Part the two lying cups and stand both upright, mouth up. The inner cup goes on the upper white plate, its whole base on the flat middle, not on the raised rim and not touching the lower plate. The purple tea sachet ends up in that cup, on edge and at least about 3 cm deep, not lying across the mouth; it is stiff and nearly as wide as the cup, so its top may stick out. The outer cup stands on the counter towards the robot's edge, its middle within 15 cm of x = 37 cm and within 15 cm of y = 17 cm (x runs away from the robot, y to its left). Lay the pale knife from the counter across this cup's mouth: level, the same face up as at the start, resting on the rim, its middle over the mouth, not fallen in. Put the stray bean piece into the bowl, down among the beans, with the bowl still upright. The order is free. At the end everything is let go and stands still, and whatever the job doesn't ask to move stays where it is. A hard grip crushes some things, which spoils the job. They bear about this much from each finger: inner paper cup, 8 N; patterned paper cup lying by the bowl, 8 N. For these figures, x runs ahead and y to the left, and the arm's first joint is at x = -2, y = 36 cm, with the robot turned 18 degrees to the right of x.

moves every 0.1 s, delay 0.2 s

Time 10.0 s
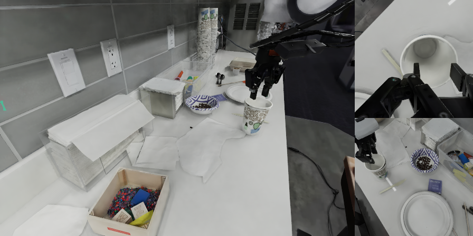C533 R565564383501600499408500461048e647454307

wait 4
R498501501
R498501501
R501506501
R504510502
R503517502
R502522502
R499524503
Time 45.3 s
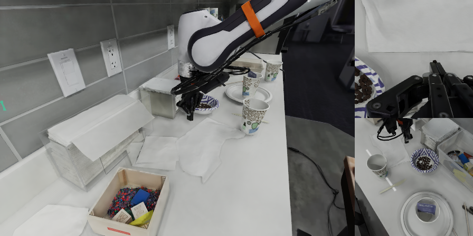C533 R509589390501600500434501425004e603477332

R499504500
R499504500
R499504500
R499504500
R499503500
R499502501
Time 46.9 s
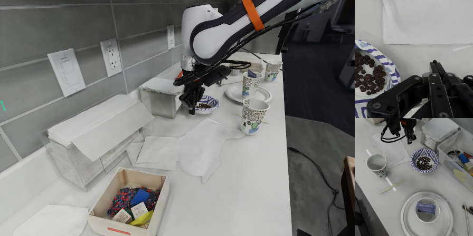C533 R513585401499600500435500424004e606477336

R529499555
R520514541
R509527524
R503534514
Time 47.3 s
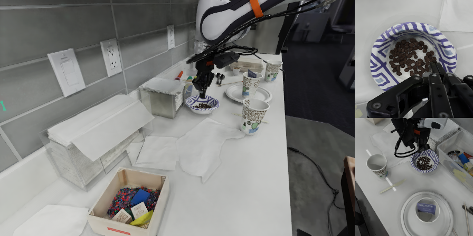C533 R525581421499600500437499423004e608478342

R498532508
R496528507
R497521507
R497516507
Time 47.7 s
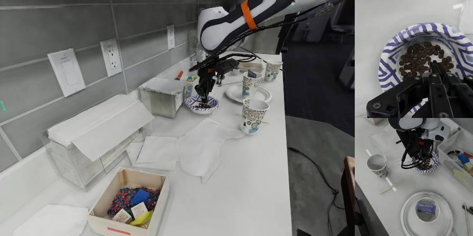C533 R526591423501600498437499422004e607482345

R497508506
R498503506
R498500506
R498499506
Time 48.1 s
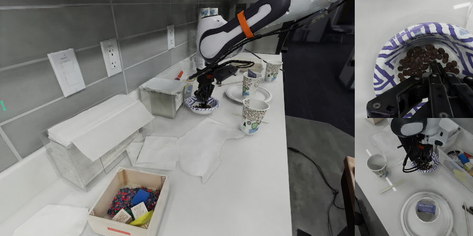C533 R526595423501600498437499422004e606484346

R498499506
R498500505
R499500504
R499501503
R499501501
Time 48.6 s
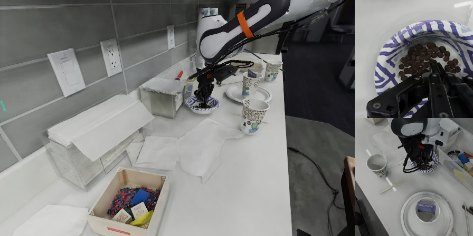C533 R526595424500600499437499422004e606484346

hold
hold
hold
hold
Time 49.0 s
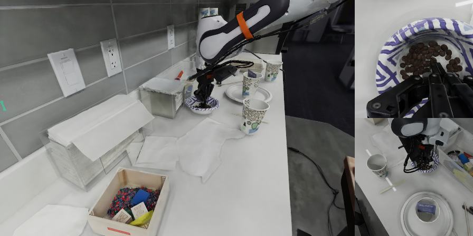C533 R526595424500600500437500422004e605484346

hold
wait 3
R500499500500500500518
R500499500500500500518
R500498500500500500517
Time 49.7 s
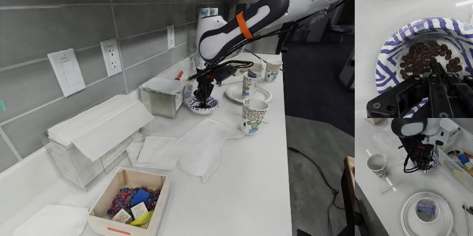C533 R526595424500600500437500422005e605484346

R500498500500500500508
R500484499
R500470499
R503455496
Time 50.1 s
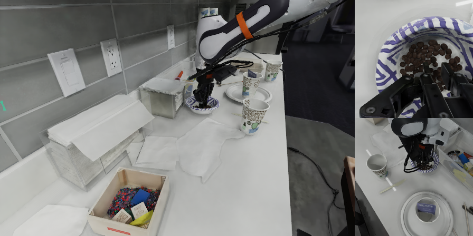C533 R525595425500600500437500422022e605484346

R508443491
R521441478
R533443466
R547454452498499498500
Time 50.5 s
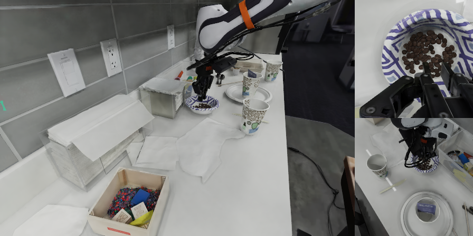C533 R524583426499600501437500422022e608480343

R559465440498498498500
R568472431498498498529
R573475426499498498529
R574477425500498499527
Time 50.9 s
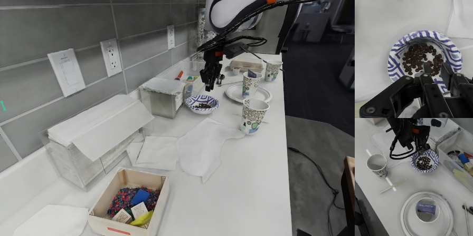C533 R534571415500600500438500421024e617469334

R574479425500498500518
R569484430501498501509
R564489435
R552498448
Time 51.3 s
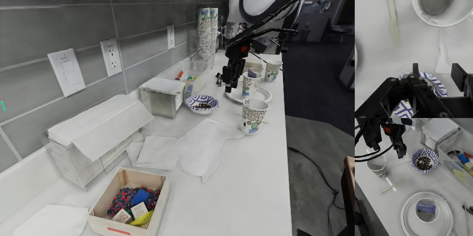C533 R551564398501600499439500421052e631459320

R541506459
R528508473
R518507483
R511504490
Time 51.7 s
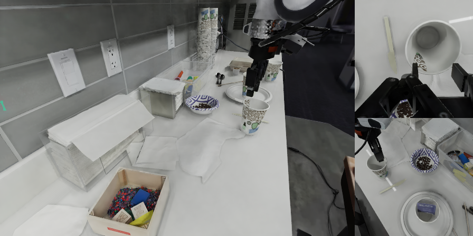C533 R563563386500600499439500420051e642455309

R507502493
R506501494
R506500495
R504500496
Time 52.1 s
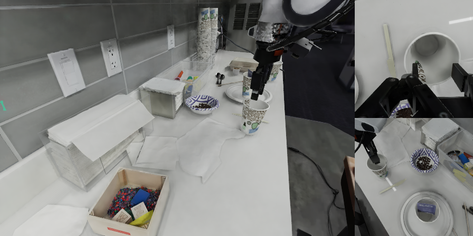C533 R565565385500600500440500420051e645454306

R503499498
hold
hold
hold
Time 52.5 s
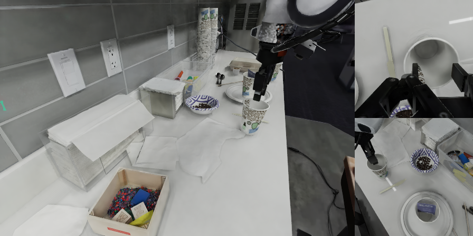C533 R566564384500600500440500420051e646454305

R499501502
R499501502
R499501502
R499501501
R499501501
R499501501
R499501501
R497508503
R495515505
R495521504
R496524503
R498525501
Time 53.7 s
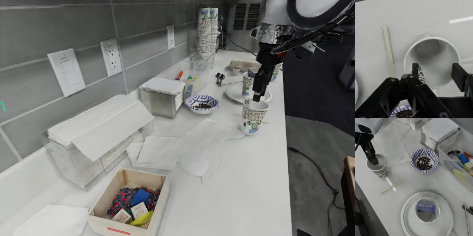C533 R565567384499600500440500420051e645454306

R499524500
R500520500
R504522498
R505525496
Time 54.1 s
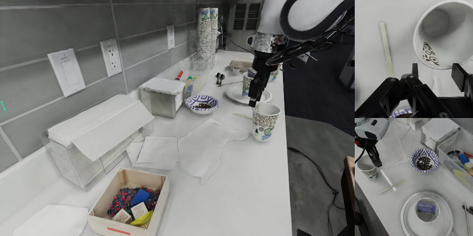C533 R563571386498600501440500420052e642455309

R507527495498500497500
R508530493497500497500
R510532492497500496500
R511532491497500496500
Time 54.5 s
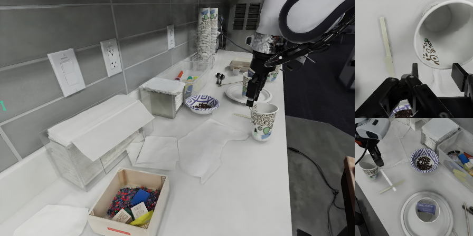C533 R562572387497600503440500420052e642455309

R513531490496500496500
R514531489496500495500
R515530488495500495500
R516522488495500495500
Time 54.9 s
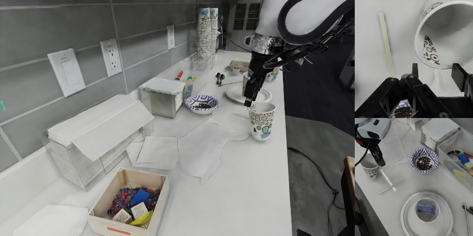C533 R561572388496600504440501420052e641455309

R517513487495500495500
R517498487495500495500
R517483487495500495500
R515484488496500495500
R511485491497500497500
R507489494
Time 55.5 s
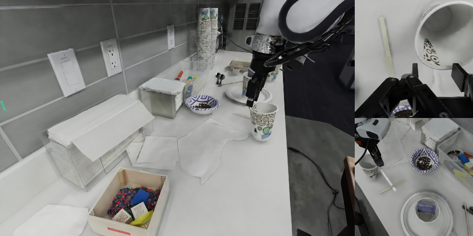C533 R563571386498600501440500420051e642455309

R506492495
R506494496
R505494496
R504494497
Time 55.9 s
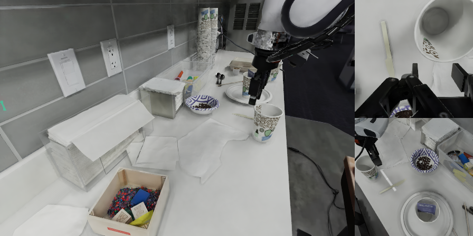C533 R564569385499600501440500420051e643455308

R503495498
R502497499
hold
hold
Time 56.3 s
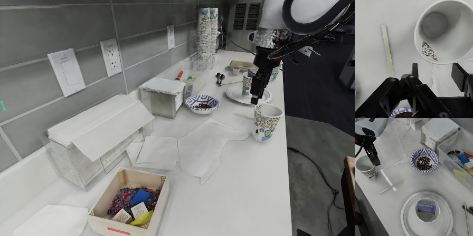C533 R565568384500600500440500420051e644454307

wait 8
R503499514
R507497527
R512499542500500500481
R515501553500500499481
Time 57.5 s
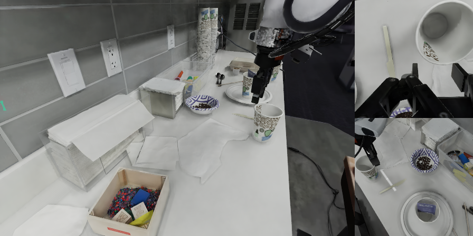C533 R566567386499600500440500420051e644455308

R514516550500498499484
R512529543500496498493
R508541531500494498500
R504548524501493499500
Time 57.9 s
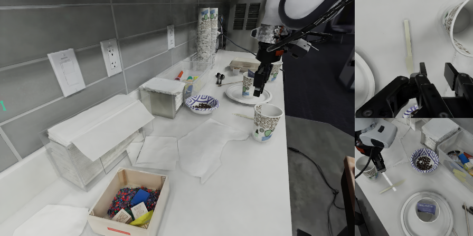C533 R572569398500600499441499419033e641455313

R501544518501494500500
R501538515502495501500
R500524511502497501500
R499513508
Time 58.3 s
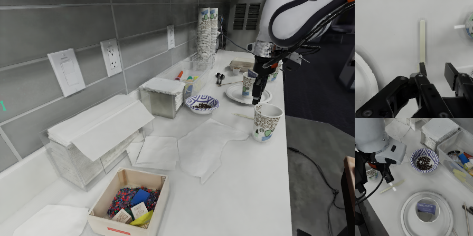C533 R574582403502600498446499416033e636457320

R498504506
R497500505502500502500
R497500505502500502500
R497500505502500502500
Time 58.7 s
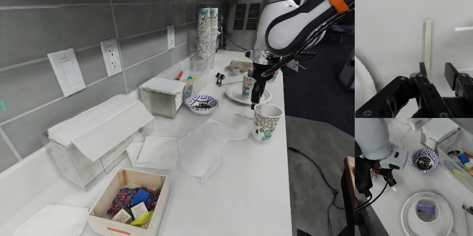C533 R574585404502600498448499415033e634458322

R498500504
R499501502
hold
R499501499
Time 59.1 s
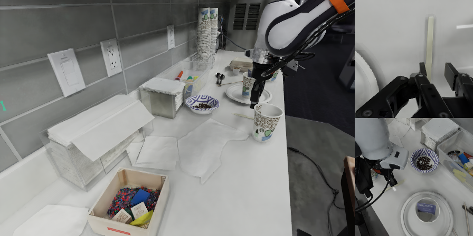C533 R574585405501600500448500415033e634458322

R498501498
R498501498
R498500499
R499500499
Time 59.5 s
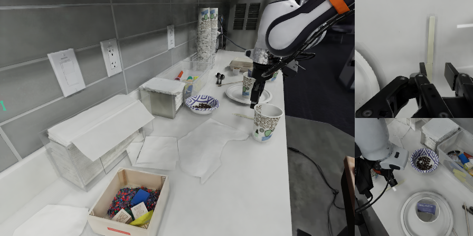C533 R574585405501600500448500415033e634458322

hold
hold
R500514500
R500528500500501500500
R500535500
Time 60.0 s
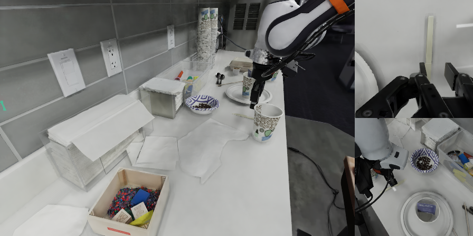C533 R574585405500600500448500415033e633459323

R500537500
R499530501
R499522501
R498514501
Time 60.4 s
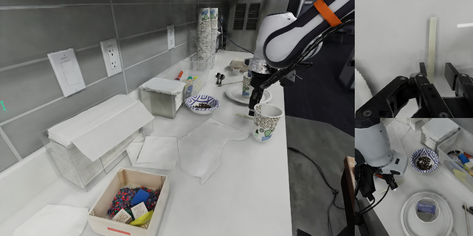C533 R574595405500600500447500415033e631460326

R499509501
R499506501
R499505501
R499504501
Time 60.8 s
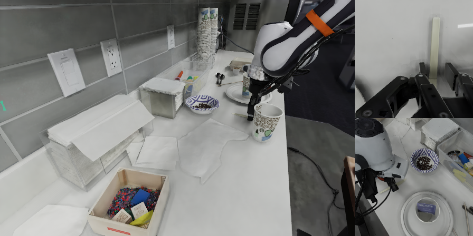C533 R574599405500600500447500415033e628462329

R499505500
R500505500
R500505500
R500505500500500500468
R500505500500500500468
R500505500500500500470
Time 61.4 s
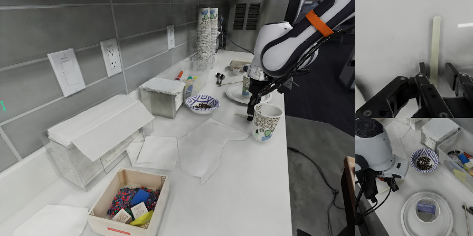C533 R573599405500600500447500415031e628462329

R502505500500500499479
R503505501500500499489
R503505501500500499490
R503505501500500499490
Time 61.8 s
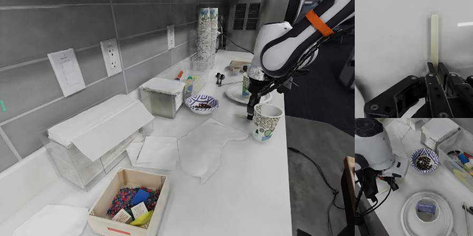C533 R573599405500600500447500415011e629462328

R503505501500500499490
R503505501
R503505501
R503505501
R503505501
R503497501
R503489501
R503476501
R503463501
R503464500
R503467499
R504475497
R505481497
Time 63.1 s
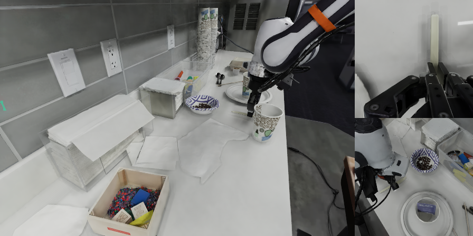C533 R572594406499600501446500416011e630461327

R505485497
R505486497
R504486498
R503489500
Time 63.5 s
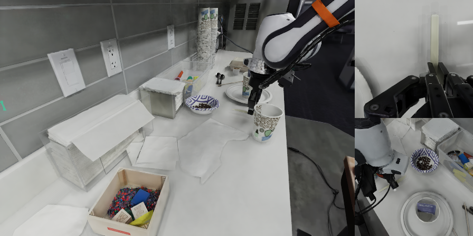C533 R573592405499600500447500415011e631460325

R502493500
hold
R500502500
R499504500
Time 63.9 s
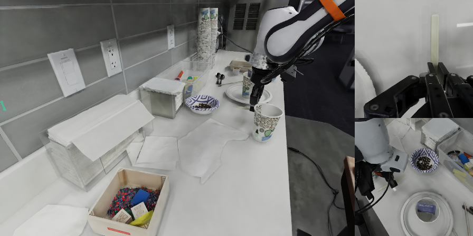C533 R574589405500600500447500415011e633459324

R499504500
R498504499
R498504500
R499503500
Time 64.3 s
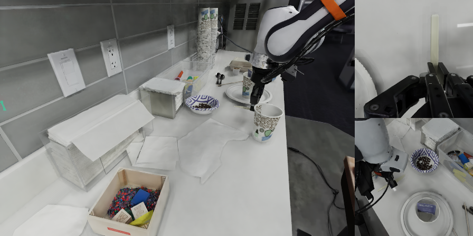C533 R574589405500600500447500415011e633459324

R500503501
R500502502
hold
R499500502
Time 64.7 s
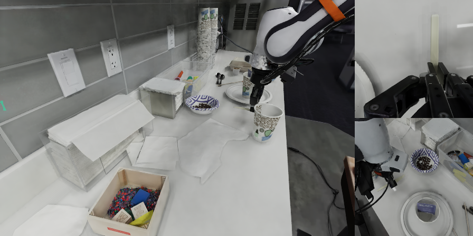C533 R574590404501600500447500415011e632459324

R498499502
R498499502
R498499502
R498499501
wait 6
R500485498
R500469496
R500447482
R501430465
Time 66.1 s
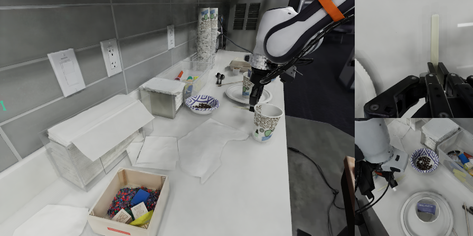C533 R573588406500600501447501415011e634459322

R501420448
R502417437
R505438427
R508461421
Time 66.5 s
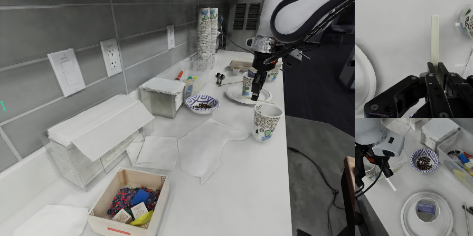C533 R570569398500600501447500415011e641456313

R510494431
R511516443
R511527462
R509529478
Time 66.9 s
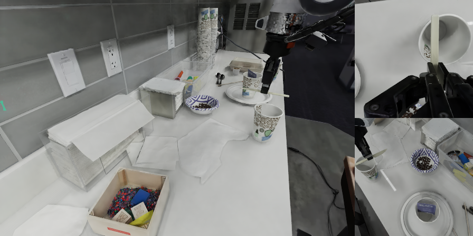C533 R570560379500600501447501415011e651454301

R506524488
R504519493
R501512495
R500507496
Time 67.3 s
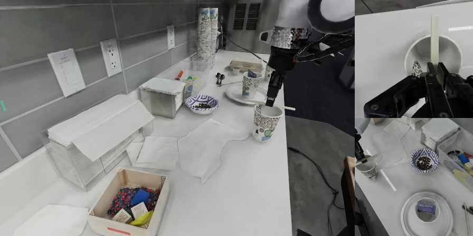C533 R572567375501600501447501415011e652454299

R500504496
R500503496
R500503496
R500503496
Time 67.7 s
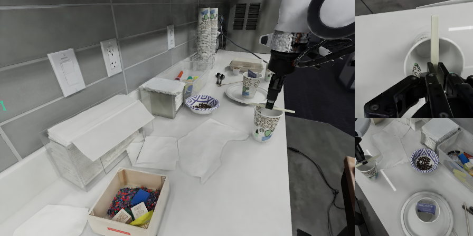C533 R572569375501600501447501415011e652454299

R500502496
R500502497
R500501498
hold
hold
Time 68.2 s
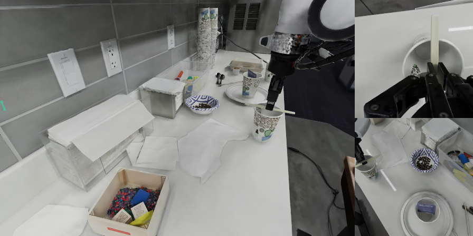C533 R572569374501600501447501415011e652454299

hold
hold
hold
hold
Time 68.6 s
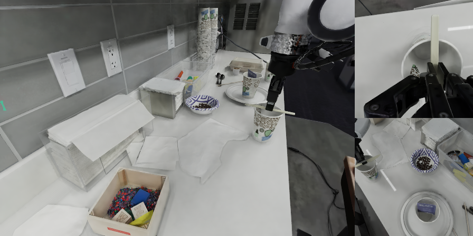C533 R572570374501600500446500416011e652454299

hold
R500498500500499501518
R500498500500499501518
R500497500500499500517
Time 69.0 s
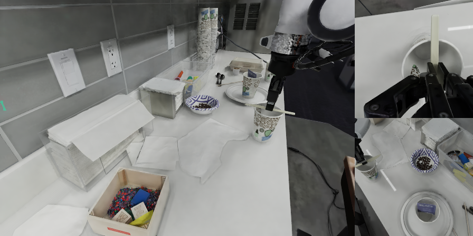C533 R572569374500600500446500416011e652454299

R501497499500499500509
R501486499
R501476499
R502465499
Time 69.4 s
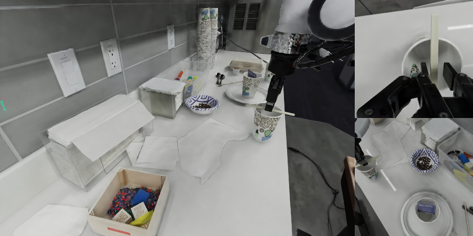C533 R571569374500600501446500416029e652454298

R502457498
R503452498498499499540
R503450498498499498540
R503457498498499498540
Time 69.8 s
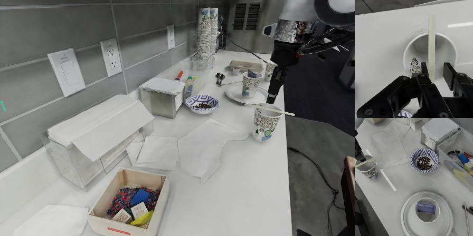C533 R571559374499600502446501416031e655454295

R503464499498499498540
R503478499498499498540
R503488499498499498532
R503495499497499498524
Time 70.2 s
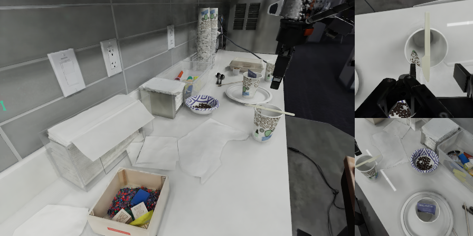C533 R571548374498600502446501416065e658455292

R504497499497499498515
R504497499497499498507
R503497499498499498500
R502497500
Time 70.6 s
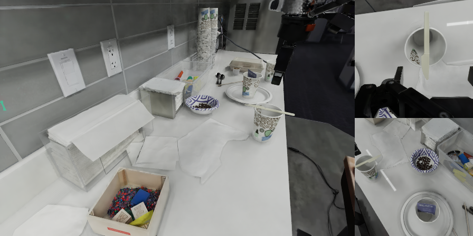C533 R571547374498600502446501416089e659455292

R501498501
hold
R500501502
R499502502
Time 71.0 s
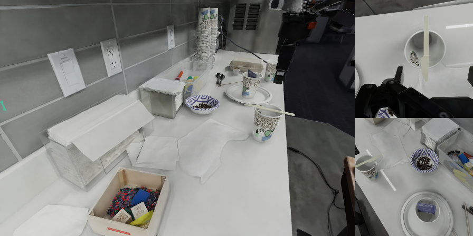C533 R572546373499600501447500415089e659455292

R499502501
hold
hold
hold
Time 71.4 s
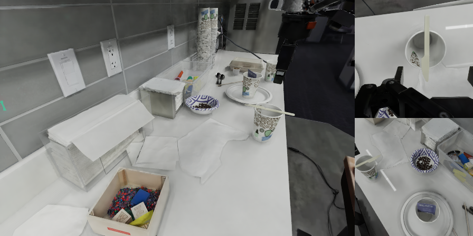C533 R572547374500600500447500415089e658455292

hold
hold
hold
hold
